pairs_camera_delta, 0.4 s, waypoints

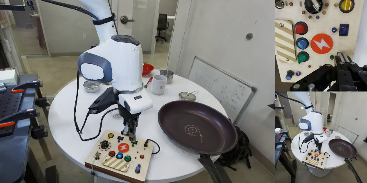R -17 166 548, 4 87 49, 29 -48 83, 0. Camera 474, 7 -86 -51

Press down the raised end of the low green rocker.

position x=+5 y=+11 z=+8 rotation rx=-1.1 ry=+0.7 rz=-1.3 grip=-1
